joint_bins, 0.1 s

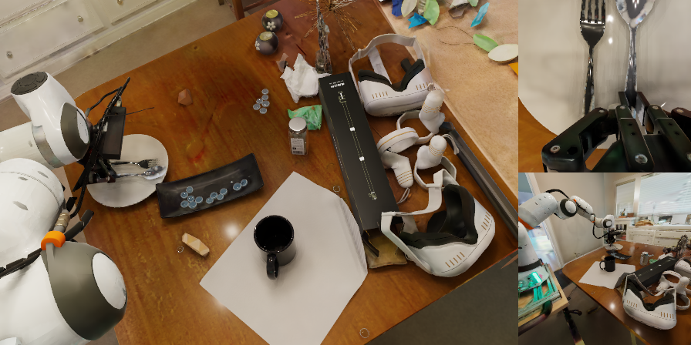R joints 7 59 -5 -61 6 121 -74, 774 62 35, 0 0 -100, -97 26 0, 15. Camera 128 -244 866, 52 -5 -85, -32 -94 -13

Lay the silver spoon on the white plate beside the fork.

128 128 128 128 128 128 128 10
